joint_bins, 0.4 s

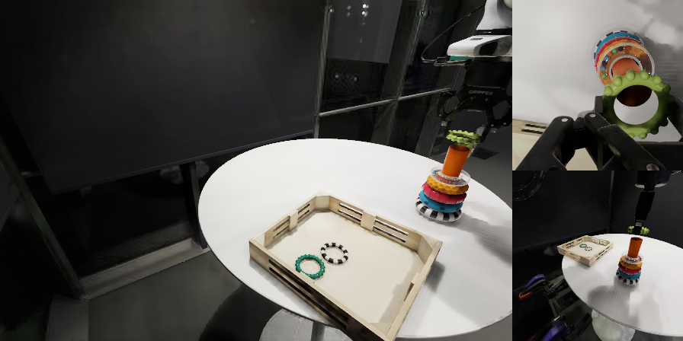R joints -17 3 3 -126 1 128 -126, 519 -131 224, 1 3 -100, -92 -38 -2, 65. Camera 283 556 444, 77 -42 -47, -50 -87 -4

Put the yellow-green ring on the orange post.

128 131 128 126 128 132 128 129
